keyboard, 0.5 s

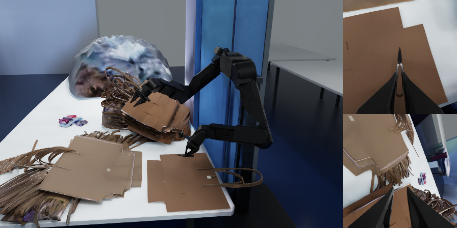R -233 589 1801, -73 68 -7, -63 -63 46, 29. L 88 814 1567, -49 86 12, 16 -4 99, 14. Camera 884, 0 34 94, 100 0 0

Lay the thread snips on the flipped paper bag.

L> a20 f19 s93 x14
